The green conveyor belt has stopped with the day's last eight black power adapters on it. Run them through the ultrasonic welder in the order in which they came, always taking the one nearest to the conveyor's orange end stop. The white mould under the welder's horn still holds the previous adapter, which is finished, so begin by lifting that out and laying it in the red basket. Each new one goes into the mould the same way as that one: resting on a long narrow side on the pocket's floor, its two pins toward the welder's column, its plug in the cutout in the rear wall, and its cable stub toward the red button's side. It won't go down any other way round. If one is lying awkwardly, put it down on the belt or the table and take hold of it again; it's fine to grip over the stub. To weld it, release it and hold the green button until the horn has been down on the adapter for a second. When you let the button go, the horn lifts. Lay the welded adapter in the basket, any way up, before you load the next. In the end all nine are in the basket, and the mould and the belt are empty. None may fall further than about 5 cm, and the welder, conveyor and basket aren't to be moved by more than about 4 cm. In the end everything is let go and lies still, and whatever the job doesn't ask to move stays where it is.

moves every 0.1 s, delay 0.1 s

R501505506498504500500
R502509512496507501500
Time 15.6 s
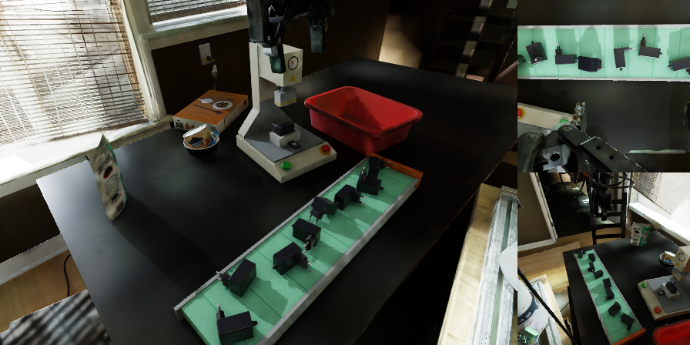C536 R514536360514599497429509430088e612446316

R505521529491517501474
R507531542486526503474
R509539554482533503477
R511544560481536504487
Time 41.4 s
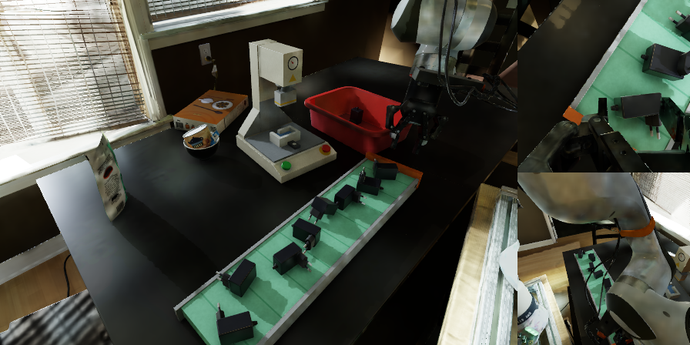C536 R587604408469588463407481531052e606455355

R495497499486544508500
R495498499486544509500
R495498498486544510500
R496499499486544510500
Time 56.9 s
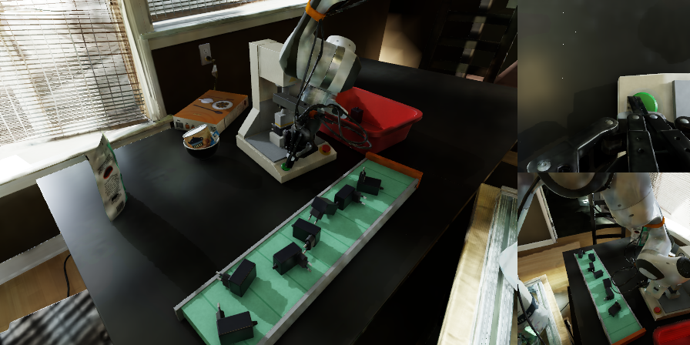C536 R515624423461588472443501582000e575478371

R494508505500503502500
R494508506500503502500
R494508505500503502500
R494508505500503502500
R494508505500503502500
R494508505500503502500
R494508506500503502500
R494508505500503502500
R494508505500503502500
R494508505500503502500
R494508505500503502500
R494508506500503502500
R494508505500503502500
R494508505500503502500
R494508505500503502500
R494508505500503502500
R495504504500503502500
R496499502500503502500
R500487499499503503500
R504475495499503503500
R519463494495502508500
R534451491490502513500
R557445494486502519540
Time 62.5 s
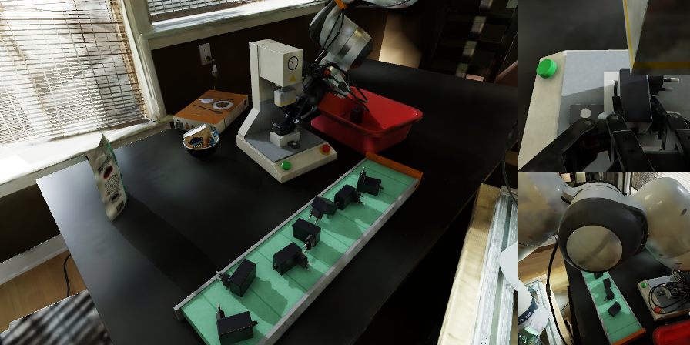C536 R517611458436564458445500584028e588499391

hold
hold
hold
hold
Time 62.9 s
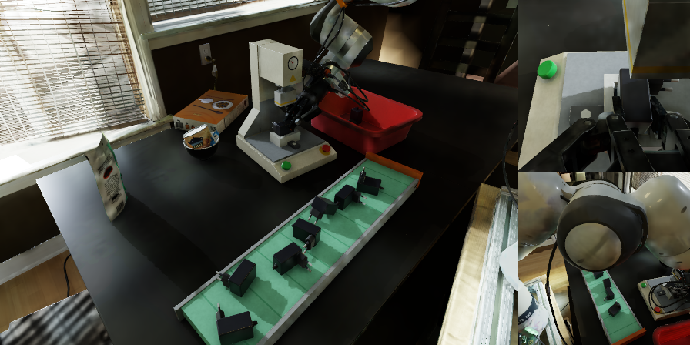C536 R517610458436564458445500584028e588498391

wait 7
R500498500
R500496500
R500490500
R500484499
R507480498
R514476497501499500490
R539477496503496498490
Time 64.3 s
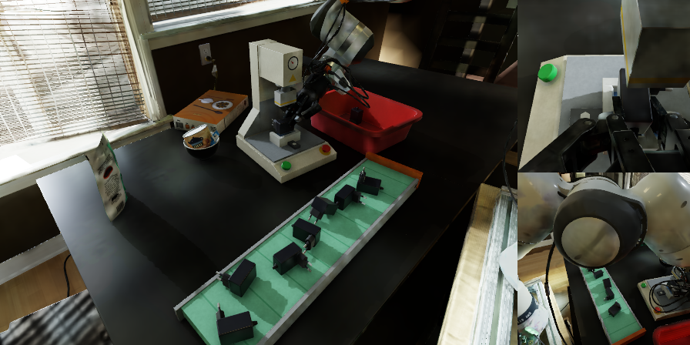C536 R517606459436565459446499584028e589495390

R563478494506493497490
R581475502511486496490
R588471509515482495490
R576465524520477494490
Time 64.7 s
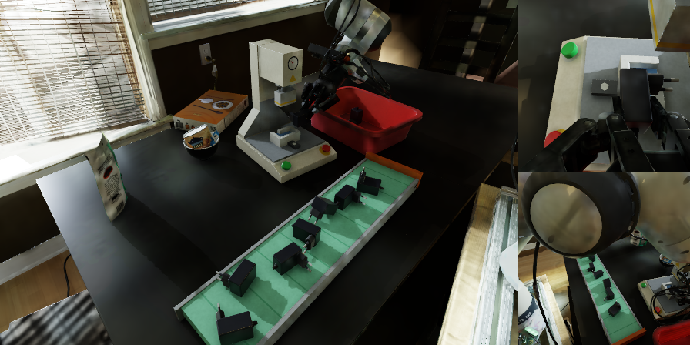C536 R537600462442571461439493579028e593488388

R561462535524473492490
R542462542527469490490
R528465547529467489490
R522472547530466488490
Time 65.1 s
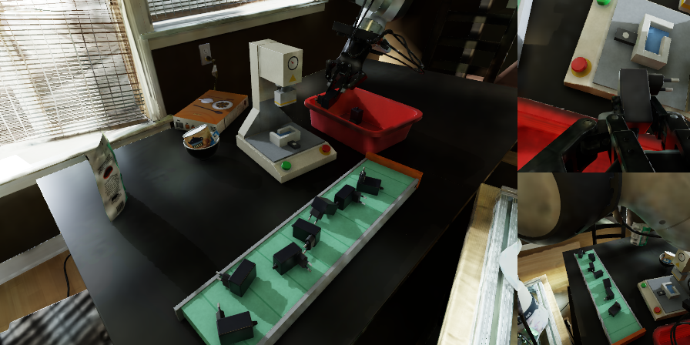C536 R555587474459586470418480553028e596482385

R521479546531466488490
R522488542532466487490
R524493539532466487490
R525501534532466487490
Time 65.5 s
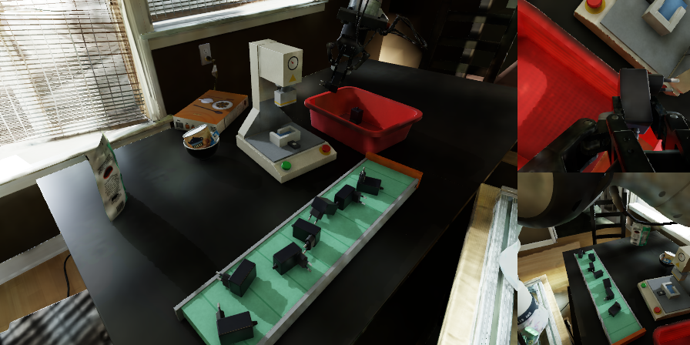C536 R560582487474596487405477522028e595479382

R526507530531466487490
R525516528531466487490
R524523528531467487490
R522533530530467487490
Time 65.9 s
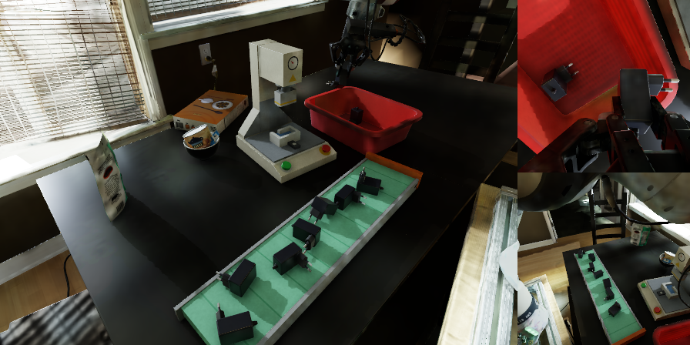C536 R568587499486597518402489482028e594477381

R518540532530467487490
R513547534527469488490
R511553538525471489490
R509553536519477491490
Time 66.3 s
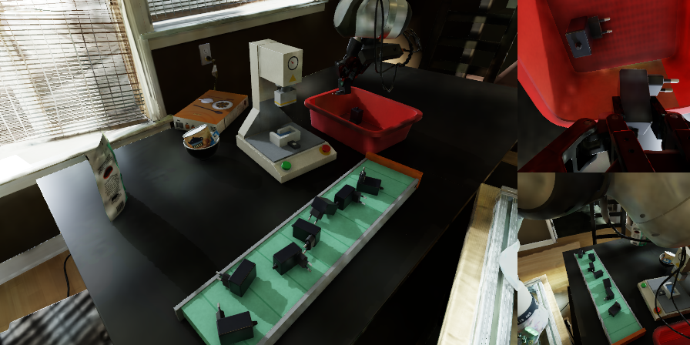C536 R572598506488592538410506457028e594481383

R508549534515483493490
R505542530509488495490
R501535529506492497490
R499531527504494498490
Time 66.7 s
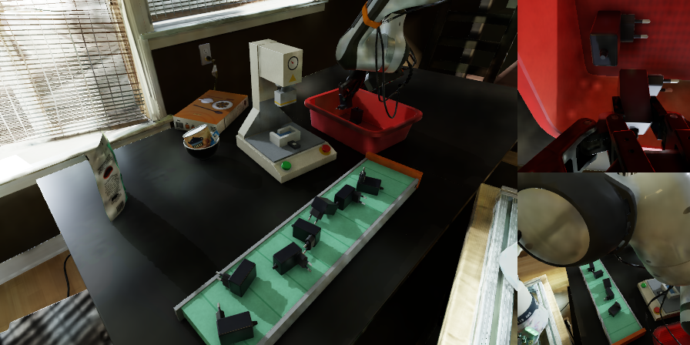C536 R576612510488588545416515449028e597490390

R499529526504495499490
R500500500500500500490
R500500500
R499496499
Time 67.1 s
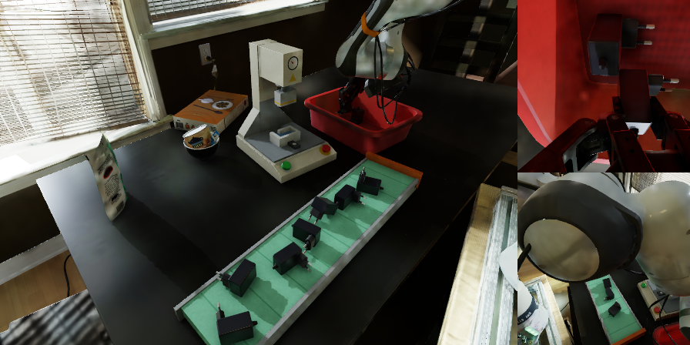C536 R576615510488588545416515449028e598493392

R499496500
R499496500
R499497500
R499497501
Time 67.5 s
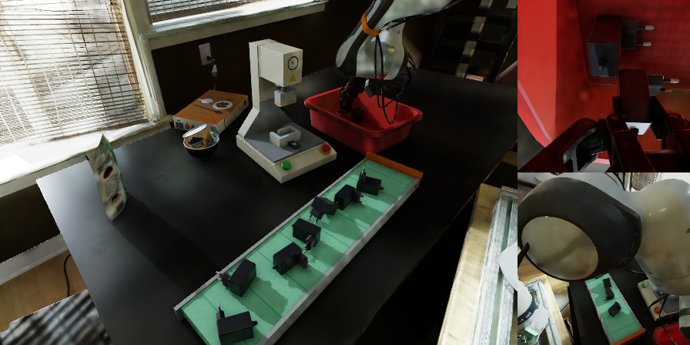C536 R576614510488588545415515449028e598493391

R498497501
R498498501
R499498501
hold
hold
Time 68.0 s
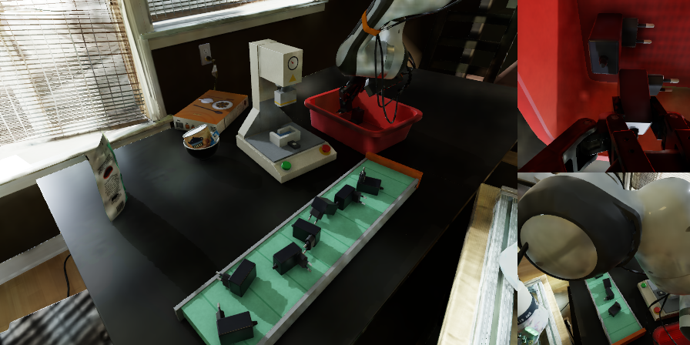C536 R576614511488588546415515449028e597492391

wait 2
R498501502
R497501505500499499490
R494501511501497499490
R491501518502496499490
R492501521503496499490
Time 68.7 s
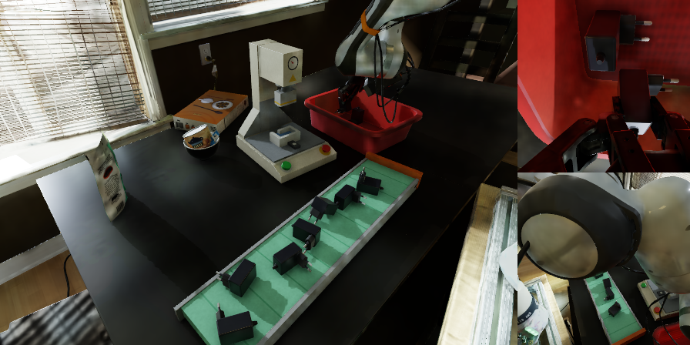C536 R574613512487588546416516447028e597493391

R492504521502497499490
R494507517501497499490
R496510514
R498512512
